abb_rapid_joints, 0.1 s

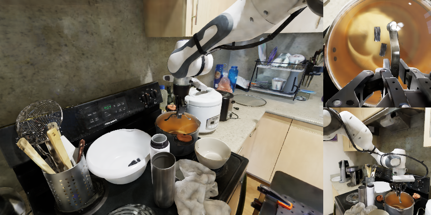R joints -7 20 -5 -109 5 130 -67, 622 -120 173, 7 0 -100, -77 64 -5, 14. Camera 205 443 542, 62 -66 -42, -73 -68 -2
MoveAbsJ [-7.3,19.9,-4.6,-108.6,4.9,129.5,-66.7], vmax, fine, tool0;
g_MoveTo 13.6;

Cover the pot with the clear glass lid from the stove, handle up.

MoveAbsJ [-7.2,20.1,-4.5,-108.9,4.9,129.9,-66.8], vmax, fine, tool0;
g_MoveTo 0.2;
